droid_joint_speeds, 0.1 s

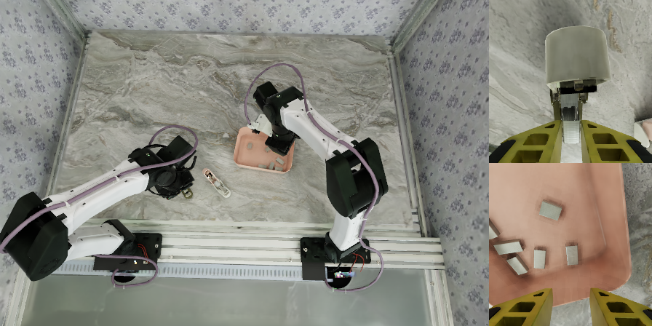R joints 30 110 84 -69 8 -31, 302 -154 70, 0 -17 -99, 88 -46 8, 26. L joints -42 79 44 -49 4 -74, 169 149 44, 4 -12 -99, 56 -82 12, 11. Camera -31 -37 909, 31 0 -95, 3 -100 0

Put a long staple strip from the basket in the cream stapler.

[0.00, 0.00, 0.00, 0.00, 0.00, 0.00, 0.73, -0.03, -0.06, -0.03, -0.02, 0.00, -0.04, 1.00]
